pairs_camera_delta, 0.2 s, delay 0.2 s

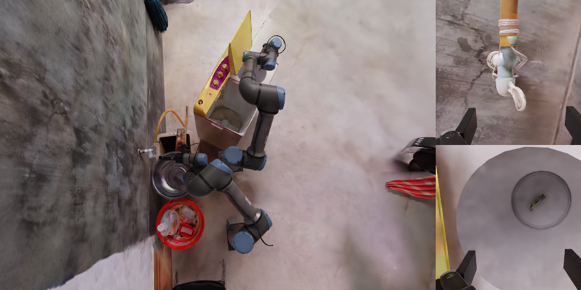R 285 -612 1612, -28 11 95, 85 50 19, 88. L -389 85 1460, -97 -4 26, 26 -2 97, 88. Camera 2259, 0 -25 -97

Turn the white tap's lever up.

R: position x=+0 y=+0 z=+0 grip=-1 | L: position x=-21 y=-1 z=+4 rotation rx=-0.1 ry=+0.0 rz=+0.0 grip=-55
